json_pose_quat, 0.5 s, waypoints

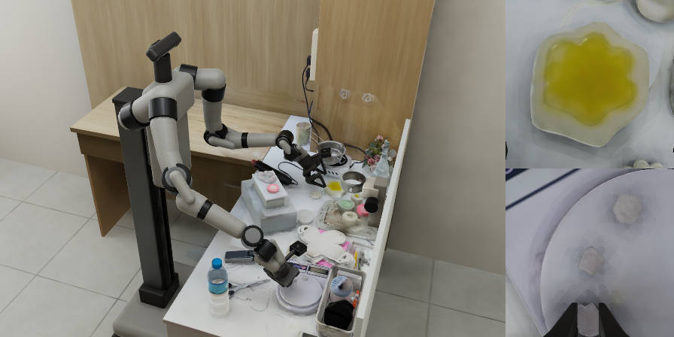R 546 -285 52, 18 39 -90, 91 -41 0, 11. L 511 299 62, 68 15 -71, 22 -98 0, 89. Camera 863 -1439 1310, -29 77 -56, 93 36 0
{"right": {"position": [0.546, -0.285, 0.052], "rotation": [0.117, -0.820, -0.529, -0.185], "gripper": 0.011}, "left": {"position": [0.511, 0.299, 0.062], "rotation": [0.042, -0.920, -0.102, -0.377], "gripper": 0.089}}

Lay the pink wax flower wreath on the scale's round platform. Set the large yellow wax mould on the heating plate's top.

{"right": {"position": [0.545, -0.284, 0.066], "rotation": [0.115, -0.821, -0.527, -0.186], "gripper": 0.054}, "left": {"position": [0.512, 0.299, 0.063], "rotation": [0.040, -0.919, -0.102, -0.380], "gripper": 0.090}}
